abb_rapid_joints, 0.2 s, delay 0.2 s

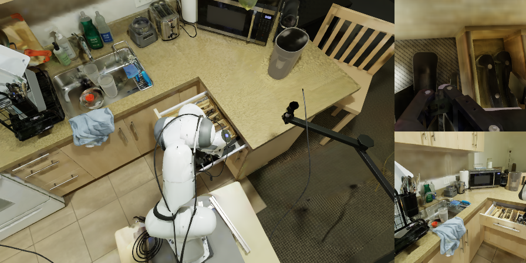R joints -22 44 -13 -127 76 141 -16, 397 -212 -122, 24 42 -88, 96 0 26, 66. Camera -143 -4 1306, 42 -18 -89, -39 -92 0
MoveAbsJ [-22.4,44.0,-12.6,-126.7,75.5,140.7,-16.1], vmax, fine, tool0;
g_MoveTo 65.6;

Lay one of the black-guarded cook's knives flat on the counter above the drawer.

MoveAbsJ [-22.4,43.3,-13.1,-127.0,81.5,149.8,-24.4], vmax, fine, tool0;
g_MoveTo 65.8;
